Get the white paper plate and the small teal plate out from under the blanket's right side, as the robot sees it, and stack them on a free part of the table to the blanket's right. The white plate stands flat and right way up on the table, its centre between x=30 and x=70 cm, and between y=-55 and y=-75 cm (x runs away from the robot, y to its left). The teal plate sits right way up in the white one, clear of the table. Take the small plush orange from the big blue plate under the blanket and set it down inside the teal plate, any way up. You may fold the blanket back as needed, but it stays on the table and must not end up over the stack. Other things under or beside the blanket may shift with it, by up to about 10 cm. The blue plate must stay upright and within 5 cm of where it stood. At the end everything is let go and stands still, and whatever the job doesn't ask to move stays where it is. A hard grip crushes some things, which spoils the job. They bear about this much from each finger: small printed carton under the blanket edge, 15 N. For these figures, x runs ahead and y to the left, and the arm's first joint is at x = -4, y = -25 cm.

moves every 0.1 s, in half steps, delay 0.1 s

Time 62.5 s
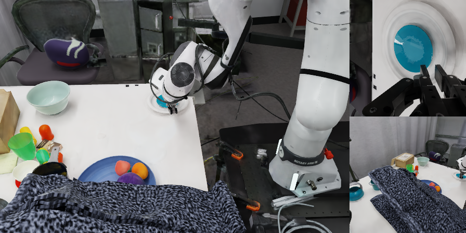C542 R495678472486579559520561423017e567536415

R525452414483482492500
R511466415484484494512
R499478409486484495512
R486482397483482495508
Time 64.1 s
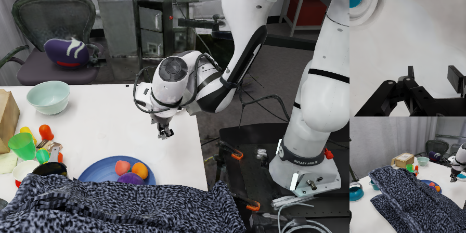C542 R485674426484593534546538419060e575532403

R472488433490488499500
R472490430490488496511
R470494426490488496511
R464498415488486495510
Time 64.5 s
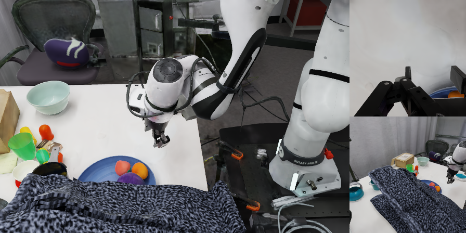C542 R481673416483594529550534420065e575532401

R471500432491488495500
R475508436493490493500
R478514441494492495500
R479516443494492495500
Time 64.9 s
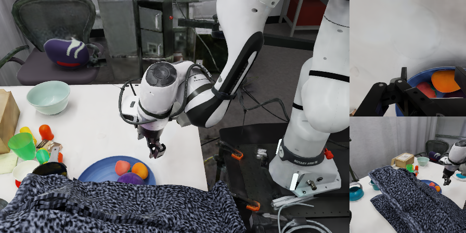C542 R477673404483596524555529422070e572533400

R481516447494494495500
R483512454496496496500
R486506471
R489506476
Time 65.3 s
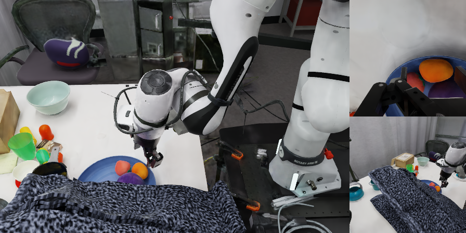C542 R476675398484596522558527423070e569534399

R491504478497500497500
R492506476
R492506476
R493506475
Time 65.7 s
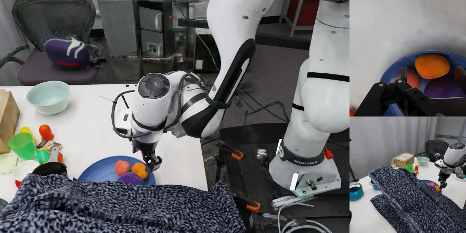C542 R475677395484597520559526424070e567534399

R493506475
R492504479499502499500
R492502485
R494498492
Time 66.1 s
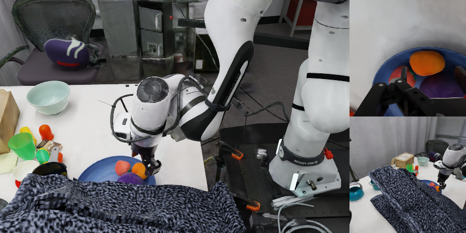C542 R475678393485597520560525424070e565535399

R495498493
R495496493
R497496494
R497496494
hold
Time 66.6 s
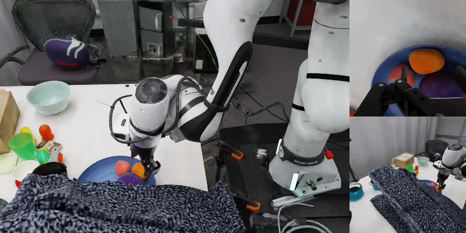C542 R474678392485597520559525423070e565535399

hold
hold
hold
hold
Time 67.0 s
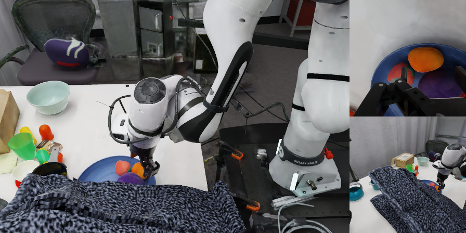C542 R474678392485597520559525423070e565535399

hold
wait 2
R499518504500498500505
R498534511500498500505
R495546514
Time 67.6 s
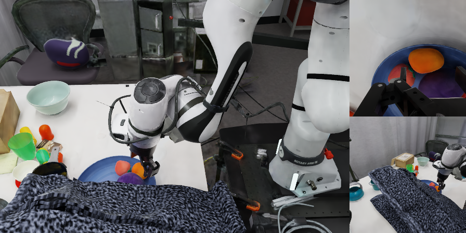C542 R475679393486597520559525423075e564536399

R489548512
R486544506
R484532499
R486526498
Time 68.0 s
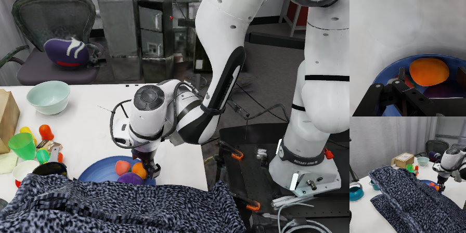C542 R475685395487597521559524423075e559538400

R486522495497498506500
R487520496497498506500
R489518498496498504500
R489518498496498504500
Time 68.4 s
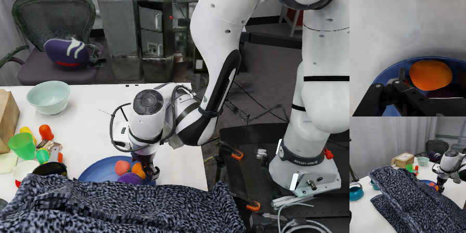C542 R474688395487597521558524423075e556539400

R489518498497496506500
R489516498497496506500
R490512496497496506500
R491508495
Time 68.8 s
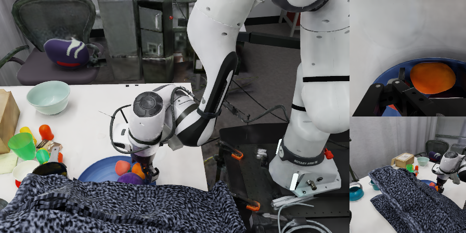C542 R473690396487597521559525423075e555540401

R493504493
R494504495
R494504495
R496502496
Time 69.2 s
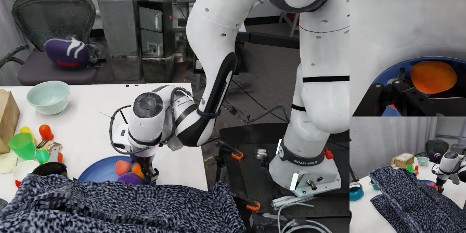C542 R473690396486597520559525423075e554541401

hold
hold
hold
hold
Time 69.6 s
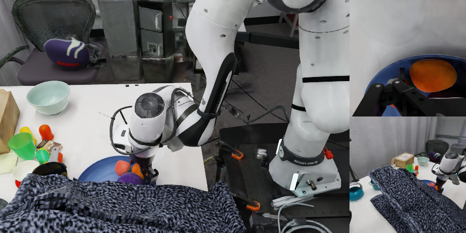C542 R472690395485597520559525423075e554541401

R501500501500500500460
R501500501500502500460
R501500501500502500460
R501500501499500499460
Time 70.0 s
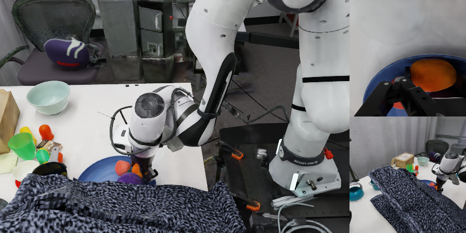C542 R472690395484597520559525423052e554541401

R501500501500500497460
R501500501500500497460
R501500501500500497460
hold
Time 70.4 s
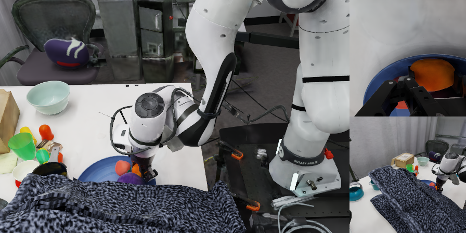C542 R472690395485597520559525423052e554541401

hold
hold
hold
R503500500
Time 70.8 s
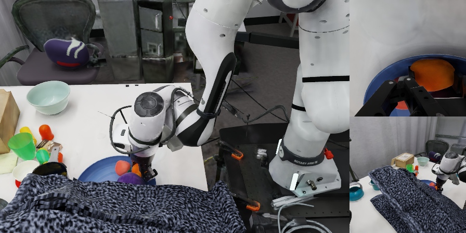C542 R472690395485597519559524423052e554541401

hold
hold
hold
R503482500
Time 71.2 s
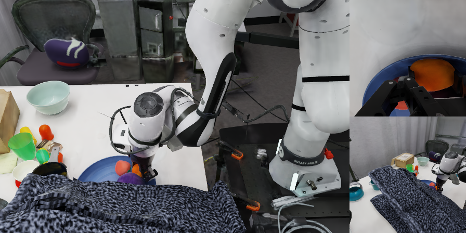C542 R472690395486597519559524423052e554541401

R503464500
R503434497
R504408498
R506406500
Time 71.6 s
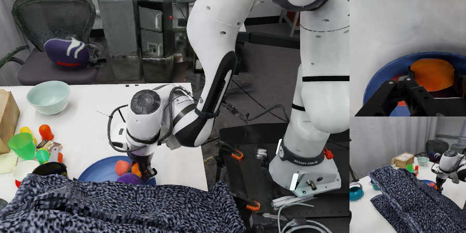C542 R472686394487597518559522422052e557539401

R513412501
R519440504
R520464505
R519482506
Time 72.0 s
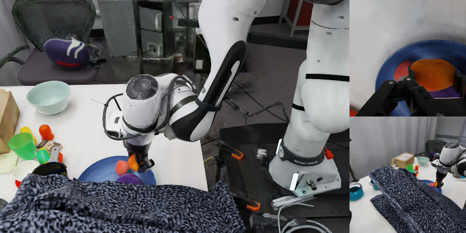C542 R471676393486597519559523423052e564536399

R516490506
R512490505
R504490501
R500492500
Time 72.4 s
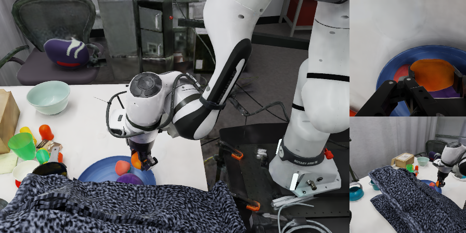C542 R474675394487597520559524423052e566535399

R497496497
R497500497
R496502496
R496504496
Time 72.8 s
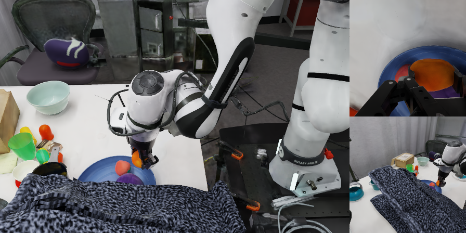C542 R474674394486597520559524423052e567534399

R496504496
R497504497
R497504497
R499504499
R499504499
R499504499
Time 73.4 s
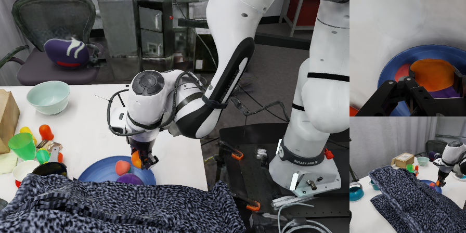C542 R474675394486597520559524423052e567534399

R499504499
R499504499
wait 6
R502498524501504501490
R506498546501506501490
